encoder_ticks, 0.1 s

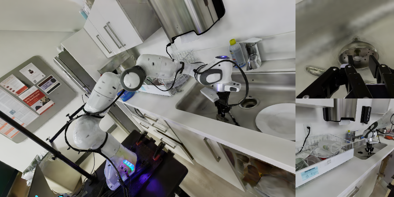R joints -14 66 -14 -71 16 114 -4, 582 -245 -70, -32 18 -93, 48 88 0, 31. Camera 82 -744 615, 31 85 -43, 66 -51 -55
1891,2793,1894,1241,2230,3343,2004,31

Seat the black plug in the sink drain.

1890,2807,1897,1232,2239,3378,2006,32
